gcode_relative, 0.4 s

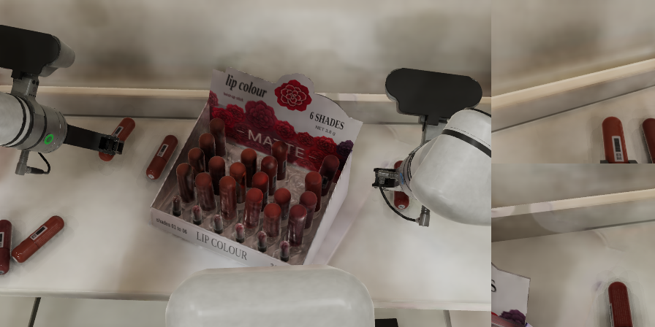R 454 -172 20, 55 -4 -83, -11 -99 -3, 35. L 510 229 24, 54 -30 -79, -35 -93 11, 21. Camera -105 16 722, 64 2 -77, 4 -100 0

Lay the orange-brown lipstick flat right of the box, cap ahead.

T1 G91 G1 X-10.3 Y46.1 Z55.8 A14.3 B-2.5 C-2.1 S41.7
T2 G91 G1 X-36.1 Y-86.8 Z52.2 A-15.0 B5.5 C1.7 S10.1
